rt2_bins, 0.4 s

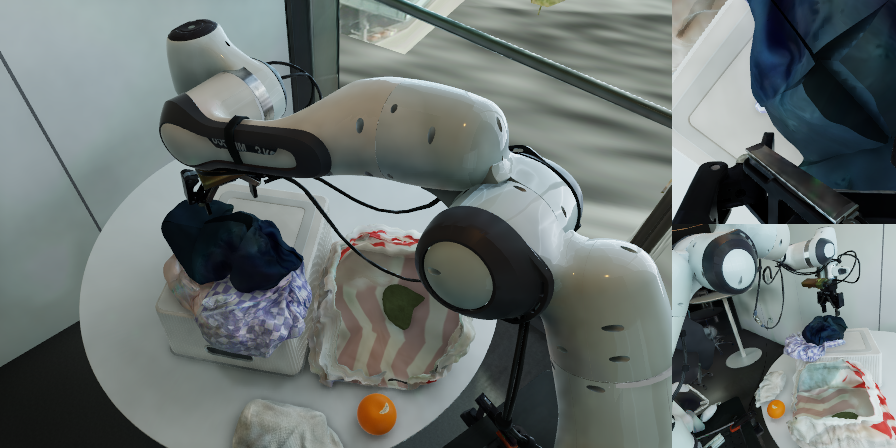R 702 181 296, -1 -1 -100, 3 100 -1, 86. Camera 60 336 969, 56 -33 -76, -51 -86 0

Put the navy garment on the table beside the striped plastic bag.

0 130 125 103 128 128 128 4
